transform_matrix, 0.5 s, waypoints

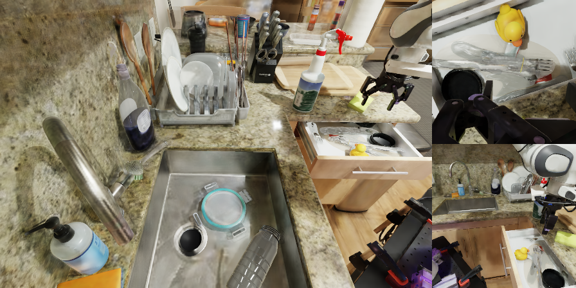R 471 -282 231, -8 14 -99, 83 55 1, 83. Camera 281 604 673, 58 -43 -69, -58 -81 1
matrix: -0.544 0.835 -0.081 0.471 0.823 0.550 0.142 -0.282 0.163 0.011 -0.986 0.231; gripper: 0.083

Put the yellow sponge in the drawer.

matrix: -0.185 0.982 -0.041 0.558 0.968 0.189 0.166 -0.394 0.171 -0.009 -0.985 0.267
